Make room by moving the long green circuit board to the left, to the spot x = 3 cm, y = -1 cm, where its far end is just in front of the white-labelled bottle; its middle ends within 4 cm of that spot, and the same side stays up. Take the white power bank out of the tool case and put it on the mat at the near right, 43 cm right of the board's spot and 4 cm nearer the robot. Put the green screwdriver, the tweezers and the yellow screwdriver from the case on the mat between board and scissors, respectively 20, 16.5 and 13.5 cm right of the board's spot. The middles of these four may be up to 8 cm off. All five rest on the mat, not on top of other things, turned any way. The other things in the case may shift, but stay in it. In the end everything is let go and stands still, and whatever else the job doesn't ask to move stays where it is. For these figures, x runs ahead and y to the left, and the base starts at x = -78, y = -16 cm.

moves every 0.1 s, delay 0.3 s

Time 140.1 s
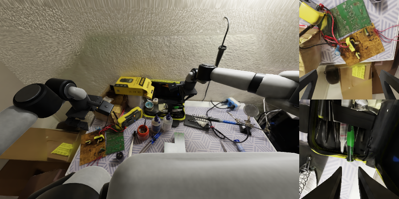C546 R552623371492600500489499599023e599544297 L442600319500600501482501402090e414560232

R495506501
R495506501
R495503501
R496500501
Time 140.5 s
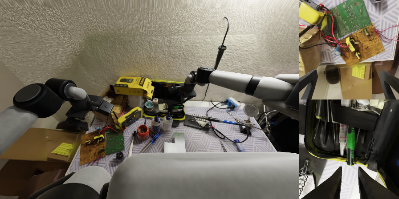C546 R551626370492600500489499599023e598546298 L442600319500600501482501402090e414560232

R496498501
R496498501
R496498501
R497498501
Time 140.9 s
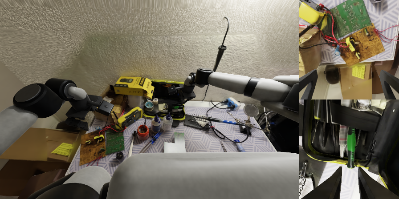C546 R551628370492600500489499599023e598547298 L442600319500600501482501402090e414560232

R499498501
hold
hold
hold
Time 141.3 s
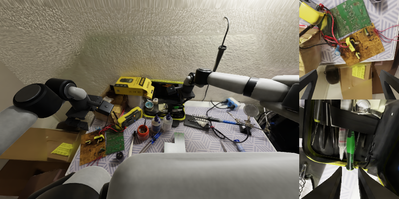C546 R550628371491600500488499599023e598548298 L442600319500600501482501402090e414560232

R502511501
R504524502500501500500
R501529499
R497526497
R495517498
R496512499
